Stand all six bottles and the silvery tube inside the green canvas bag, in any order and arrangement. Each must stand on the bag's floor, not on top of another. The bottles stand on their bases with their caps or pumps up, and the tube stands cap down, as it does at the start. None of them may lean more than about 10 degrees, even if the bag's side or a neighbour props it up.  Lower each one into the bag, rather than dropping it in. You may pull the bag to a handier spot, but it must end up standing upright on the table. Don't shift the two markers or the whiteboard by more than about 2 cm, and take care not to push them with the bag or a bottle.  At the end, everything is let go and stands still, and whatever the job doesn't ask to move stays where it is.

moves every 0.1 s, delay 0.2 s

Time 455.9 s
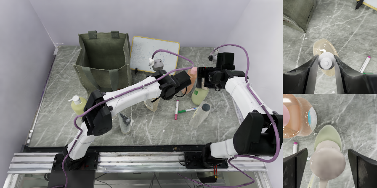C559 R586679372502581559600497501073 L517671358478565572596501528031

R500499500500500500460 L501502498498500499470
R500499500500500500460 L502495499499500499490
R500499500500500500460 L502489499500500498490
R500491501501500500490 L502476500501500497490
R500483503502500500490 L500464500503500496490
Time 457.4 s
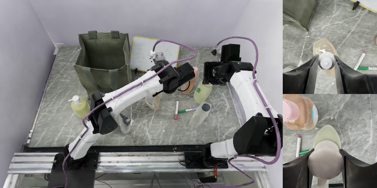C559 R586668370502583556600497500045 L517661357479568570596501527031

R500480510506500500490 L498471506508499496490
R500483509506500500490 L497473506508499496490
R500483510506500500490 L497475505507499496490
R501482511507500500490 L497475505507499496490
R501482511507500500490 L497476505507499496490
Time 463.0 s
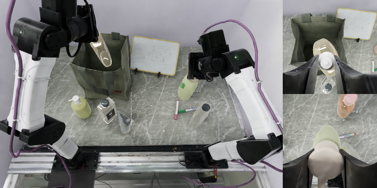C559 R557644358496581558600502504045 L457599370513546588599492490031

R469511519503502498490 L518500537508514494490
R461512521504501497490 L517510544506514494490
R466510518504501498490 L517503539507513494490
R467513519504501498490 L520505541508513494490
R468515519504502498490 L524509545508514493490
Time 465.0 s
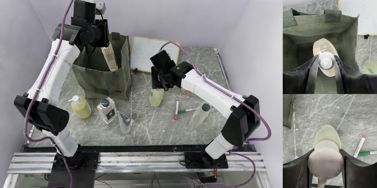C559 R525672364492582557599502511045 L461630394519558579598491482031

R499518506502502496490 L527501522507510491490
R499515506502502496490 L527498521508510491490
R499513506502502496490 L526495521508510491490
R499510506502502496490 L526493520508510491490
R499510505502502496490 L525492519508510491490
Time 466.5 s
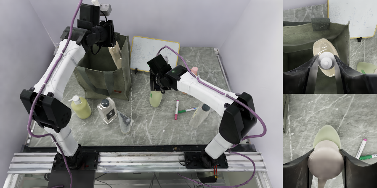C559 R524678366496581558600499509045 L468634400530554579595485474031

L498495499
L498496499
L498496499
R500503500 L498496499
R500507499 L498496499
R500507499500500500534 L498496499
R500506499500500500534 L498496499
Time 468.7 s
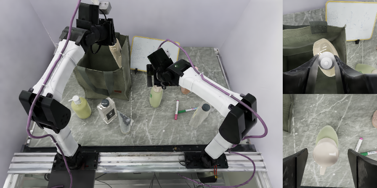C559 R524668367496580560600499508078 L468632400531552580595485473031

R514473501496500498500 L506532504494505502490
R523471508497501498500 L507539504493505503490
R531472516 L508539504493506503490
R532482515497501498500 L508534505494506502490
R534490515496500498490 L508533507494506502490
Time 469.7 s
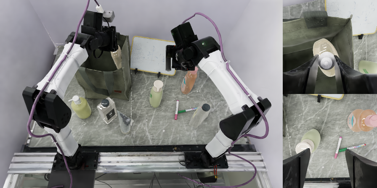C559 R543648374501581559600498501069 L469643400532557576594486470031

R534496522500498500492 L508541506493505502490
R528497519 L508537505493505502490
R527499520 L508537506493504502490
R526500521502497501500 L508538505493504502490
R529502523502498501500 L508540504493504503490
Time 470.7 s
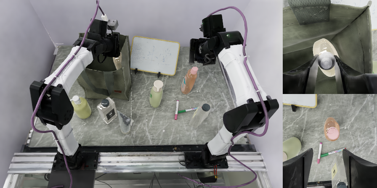C559 R567648382505582557600497497058 L471655403533561572594486469031

R507510516503498501500 L509534503495503503490
R502511514503497501500 L509531502496503503490
R499512512503497501500 L510530501496502504490
R499509511503498501500 L510528501496502504490
R500505512504498501500 L509528501496502504490
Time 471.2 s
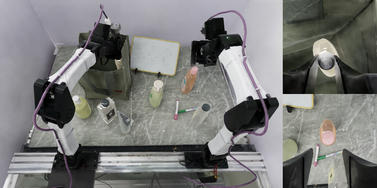C559 R570653384505583556600496497058 L473660403533561572594487468031

R500503512505498501500 L508529501496501504490
R500502511505498501500 L505529501495501504490
R501500509505498502500 L504528501495501504490
R501495509505498502500 L503526501495501504490
R500492509505498502500 L503525501495501503490
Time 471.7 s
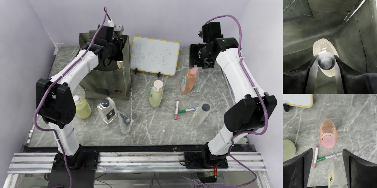C559 R570658385505583555600496498058 L475662403533561572594488467031

R500491508505499501500 L503525501495501503490
R499491508505498501500 L503525501495502503490
R499491508505498501500 L502523501495501503490
R499491507505498501500 L501517499496501503490
R500492506504499501500 L500508497497501502490
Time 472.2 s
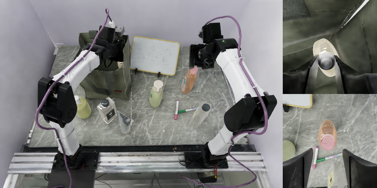C559 R571659385504583556600496498058 L476665404532562571594489467031

R500493504503500501500 L500500497
R500494502 L500498497
R500495500 L500498497
R500495500 L500498497
R500496500 L500498497
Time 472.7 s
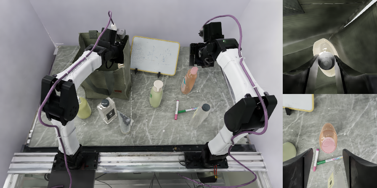C559 R570658387503581558600497499058 L476668404531564570594490467031

R500497500 L500497498
L501496499
L501495500
L501494501
L501494501
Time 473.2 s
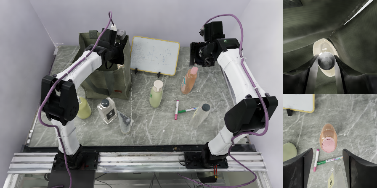C559 R570656387503581559600498499058 L476669403531566568594490467031

L501494501
L501498501
L500502501500500500490
L500502501500500500514
L500502501500500500511
L500502501501500500511
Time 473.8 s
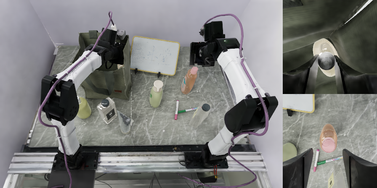C559 R570656387503581559600498499058 L476669403531566568594490467031

L498508497
L499519489494499502500
L500524485493499503500
L503525483492499503500
L506526481492499503500
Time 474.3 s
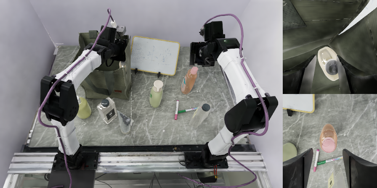C559 R570656387503581559600498499058 L477664406533561572593490466041

L504517483492499503500
L500508485492498503500
L496497487493498503500
L495486488493498503500
L496478489494498502500
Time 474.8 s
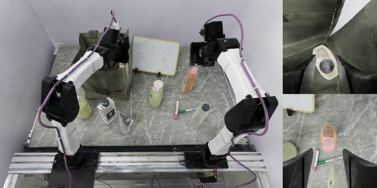C559 R570656387503581559600498499058 L480665404533562572593491465041

L497477488493498502500
L499482485492498502500
L501487483492498502500
L505490480491498502500
L507490479491498501500
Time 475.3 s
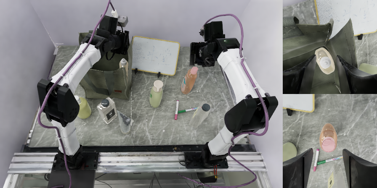C559 R570656387503581559600497499058 L480649404534558574593491465041

L506484477493498501500
L505483476493498501500
L502489476493498501500
L499488472493499501514
L493489469493499502514
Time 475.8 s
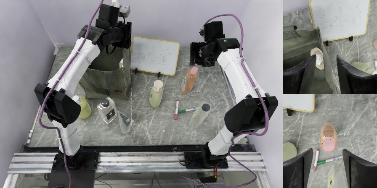C559 R570656387503581559600498499058 L485634399536554576592490463041

L489489469493499503510
L486489463494500504517
L484493457494502504516
L484502460492502505511
L481512459491503507500
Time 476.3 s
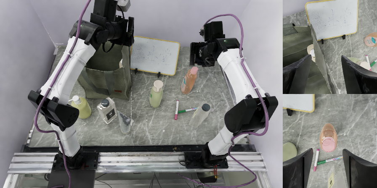C559 R570656387503581559600498499058 L485622390540552576591489460065

L481524458490505509500
L481534455488506511500
L485534466488505510500
L485531466490506509500
L484534465490506509500
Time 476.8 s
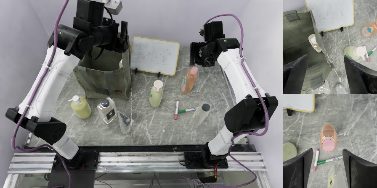C559 R570656387503581559600498499058 L478615375542551575589491456071

L481541458489507510500
L484534467490505508500
L484533467491506508500
L484537467491506508500
L482546462489507510500
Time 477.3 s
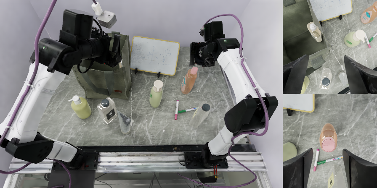C559 R570656387503581559600498499058 L473616361546553572586495449071

L485540471490505508500
L485541472491506508500
L485547472490506508500
L485552474489506509500
L487555478490506509500
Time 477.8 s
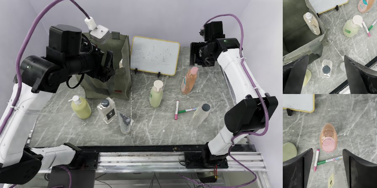C559 R570656387503581559600498499058 L469621348550554568581498442071

L489558483491507508500
L491558488490506508500
R500505501 L493560495491506507500
R500510501 L496557501492506506500
R500513501500499500500 L497559502493505506500
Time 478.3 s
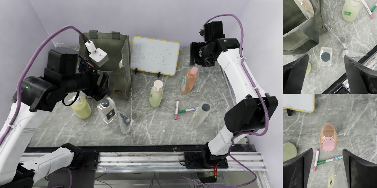C559 R570656387503581559600498499058 L464634339552559562576501435071

R500515501 L497551503493504505500
R500518500 L498544503494503504500
R501518501 L498538503494502503500
R501518502 L498537503494501503500
R501515502502498500500 L497535502493500503500
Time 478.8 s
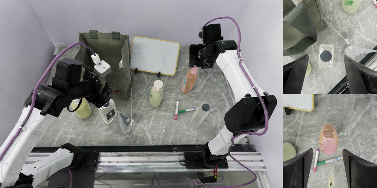C559 R570660387503582558600497499058 L464647339553561558572502431071

R501510503503498500500 L496534501493499503500
R501508502504498500500 L496533500492499503500
R501508501503498500500 L496533500492499504500
R501508500503498500500 L496533499492499504500
R501506501503498500500 L495533499492499504500
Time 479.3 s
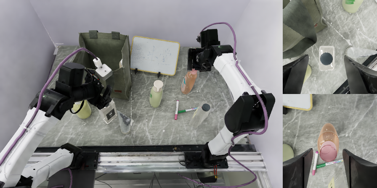C559 R571667387502582557600498499058 L464651340554561558572503430071

R501503500503498499500 L495531498491499504500
R501500500503498499500 L495527498491499504500
R501499500503498499500 L495525498491499503500
R501499499502498499500 L495525498491499504500
R501499498502498499500 L495526497491499504500
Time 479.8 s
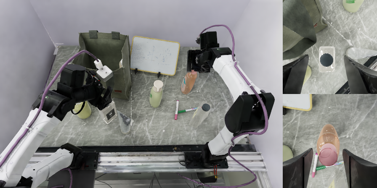C559 R571669388502582558600499499058 L465654340554560558571504430071

R501499498 L495526497491499504500
L495524497491499503500
L496518497493499503500
L498510497496500502500
L499504496
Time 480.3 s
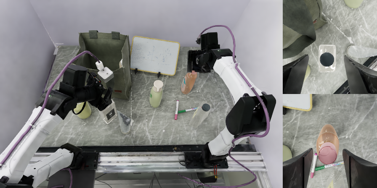C559 R571668387502581559600498501058 L464658341552564556572502431071

R500502499 L499503496
L500502497
L500501498
hold
hold
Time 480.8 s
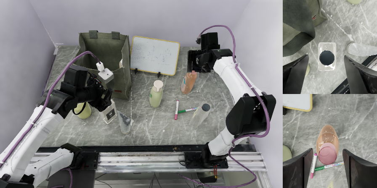C559 R571668387501580559600498501058 L463660340552566554572501431071

hold
hold
R499501500500500500460
R500501500499500500460
R500501500500500500460
R499501500500500500472
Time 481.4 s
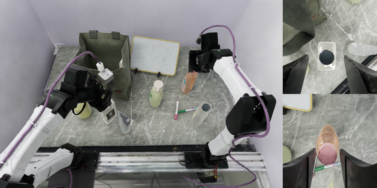C559 R571668387501580559600498501038 L463660340551567554572501431071

R499501500500500500471
R499501500500500500471
R500495501
R500489501502500500490
R500478502 L500505500
R500467503503500500490 L500510500
R500456503503500500490 L499519500
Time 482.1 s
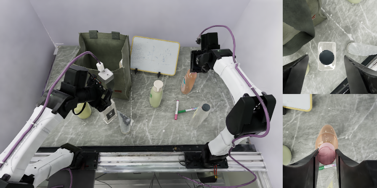C559 R571668387501580559600497501030 L463660340551567554572501431071

R499449508506500501490 L500521503
R499452511507500501490 L501517505503500499500
R499463510506500501490 L502513507504499498500
R500474508504500500490 L502509508504499498500
R500481507504500500490 L502508508504499498500
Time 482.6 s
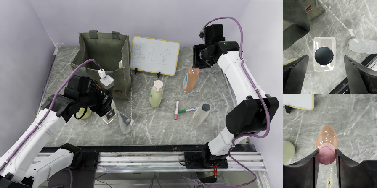C559 R571658386501581559600498501030 L462669338550570551572499430071

R500481509504500500490 L502507508504499498500
R499479511506500500490 L502506507504499498500
R499476513507501501490 L501505507504499498500
R499476513508501501490 L501503507504499498500
R499476513508500501490 L501503507504499498500
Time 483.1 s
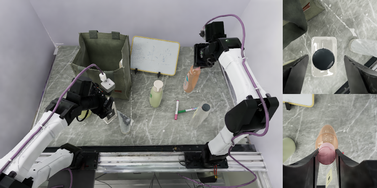C559 R571656384501583556600497501030 L463674338551569552572500430071

R499478513508500501490 L501502507503499498500
R499479513507500501490 L501500506503499498500
R499480513507500500490 L501497506503499498500
R499480513508501500490 L501497506503499498500
R500481513508501500490 L500497505
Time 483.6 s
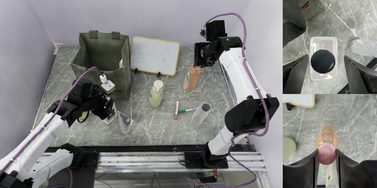C559 R571655384501583556600498501030 L463677338551568552572500430071

R499481513508500501490 L500497505
R499482513508500501490 L500497504
R499486511506500500490 L500498503
R500493508504500500490 L500499502
R500498505
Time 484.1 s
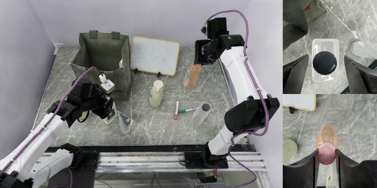C559 R571651386501581559600498501030 L463676339551567554572501431071

R500500504
R500500503
hold
hold
hold
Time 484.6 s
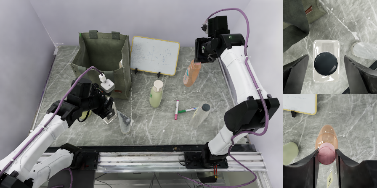C559 R571650387500579561600498501030 L463676340552566555572501431071

hold
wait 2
L500501499499500501460
L500501499499500501460
L500501499499500501460
L500501499499500500460
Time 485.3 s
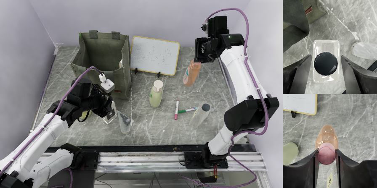C559 R571650388500579561600498501030 L463676340552566555572501431052

L500501499499500500460
L500501499499500500460
L501492500501500500490
L502483501503500499490
L502467501503500498490
L502450500504500498490
L502439501505500498490
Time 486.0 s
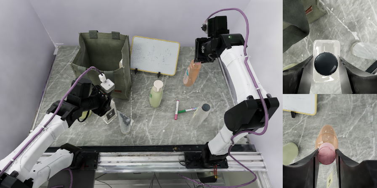C559 R571650388501579561600498501030 L463676339551566554572501431045

L505430507509500496490
L506441511511500495490
L506457510510500496490
L506471509509500496490
L506475509508500496490
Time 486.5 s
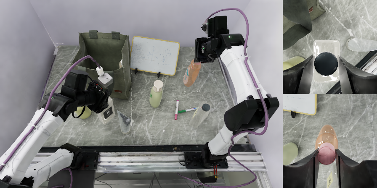C559 R571650388501579561600498501030 L462664337550569552572499431045

L506472512510500496490
L507470514512500495490
L507470514512500495490
L506476512511500496490
L504482510508500497490
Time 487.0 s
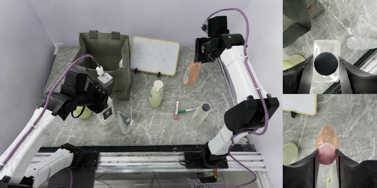C559 R571650388501579561600498501030 L462663337550570551572498431045

L502489506506500498490
L501493504504500499490
L500497502
hold
hold
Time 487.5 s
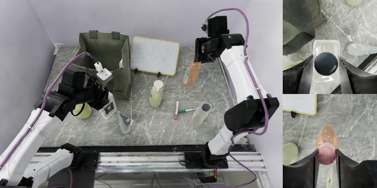C559 R571650388501579561600498501030 L463658339552564556572502431045

L500502500
L500502500
L500495498
L500487496
L499475487499499499490
L497466479498499498490
L496474478496498498490
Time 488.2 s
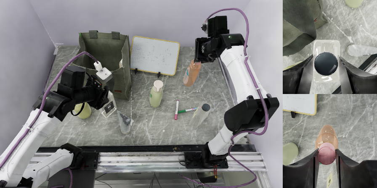C559 R571650388501579561600498501030 L463655339552563558572503431045

L493474477495497499490
L492475478494496499490
L492470479494495499490
L494479484495496499490
L494479487495495499490
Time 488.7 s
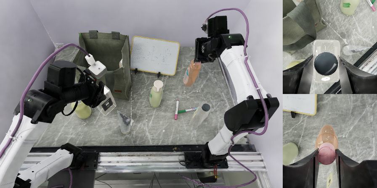C559 R571650388501579561600498501030 L462640334554558561574502433045

L493479489495495499490
L492472488495494499490
L494478491497495499490
R497500496500499500490 L495476493498495498490
R495499493500497500490 L495477494497494498490
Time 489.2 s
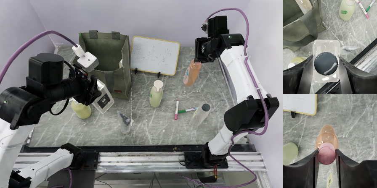C559 R571650388501579561600498501030 L461625330554554565577500436045

R492499490499495500490 L493470495497493497490
R493499490499496500490 L495477497498494498490
R487498481499492500490 L495476500499493497490
R481497473499489500490 L495476502499492497490
R477496466498486500490 L495472504499491497490
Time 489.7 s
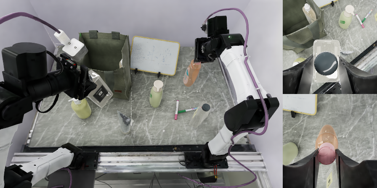C559 R570650388500579561600498502030 L459611328553548570580499440045

R472498459497483500490 L496470511502491496490
R470501456496481500490 L497474518502490497490
R471506456495481499490 L496481519501490498490
R470508453494480499490 L497483529501489498490
R471508453495480499490 L498484538502488498490
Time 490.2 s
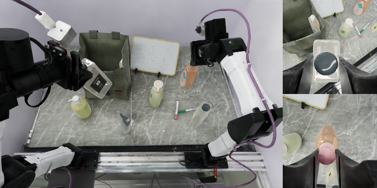C559 R562646378492577563598496517030 L458598329550541576584497446045

R473509455495481499490 L499486541502489498490
R474510455495481499490 L499488547502488498490
R476510457495481499490 L499488552503487498490
R476512457494481499490 L499486555505487498490
R483513467494485499490 L499487544506489498490
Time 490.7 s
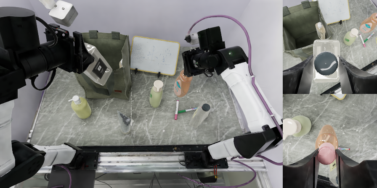C559 R552644364480578560592495538030 L459593340543540581589496455045

R482514466494485499490 L498491545506489498490
R481515464494483499490 L497494546505488498490
R478515460495482499490 L498496550505488497490
R475515458495480500490 L499504555503487498490
R475515458495480500490 L499511555502487499490
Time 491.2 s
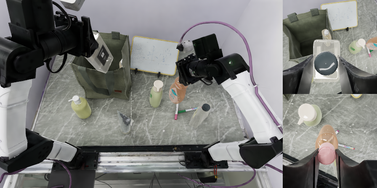C559 R545644353471578555584494553030 L460593354535540585593497464045

R475517461495480500490 L498515552501487499490
R477520464495482499490 L498522550499487500490
R479523467495483499490 L497528549498487500490
R480524470495484499490 L498533548497487501490
R485520479496488500490 L496525537498490500490
